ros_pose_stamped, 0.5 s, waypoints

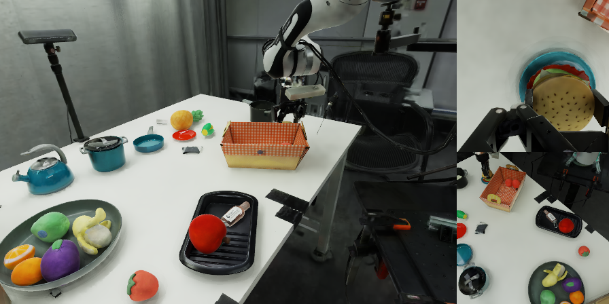R 370 -563 48, -1 1 -100, 90 44 0, 63. Camera 461 407 472, 13 -87 -48, -99 -13 -3
pose: {position: {x: 0.3703, y: -0.5634, z: 0.0484}, orientation: {x: -0.527, y: -0.850, z: -0.001, w: 0.004}}
gripper: {position: 0.0631}

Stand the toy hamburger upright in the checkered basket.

pose: {position: {x: 0.3900, y: -0.5376, z: 0.1823}, orientation: {x: -0.670, y: -0.742, z: -0.002, w: 0.003}}
gripper: {position: 0.0234}
